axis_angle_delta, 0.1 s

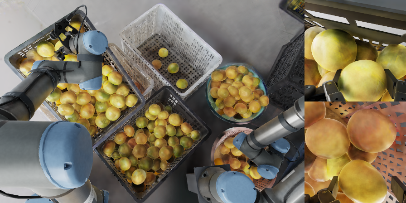R 13 -650 106, -42 -2 -91, -75 -55 36, 79. L 620 291 515, 41 60 -69, 83 -56 0, 62. Camera 93 5 1332, 30 -9 -95, -10 -99 6

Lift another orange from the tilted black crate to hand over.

right position: 0.0 0.0 0.0; rotation: -0.64 -0.77 0.05 0.1; gripper: 7.9
left position: -0.3 0.0 0.0; rotation: -0.86 0.49 0.11 0.3; gripper: 2.1
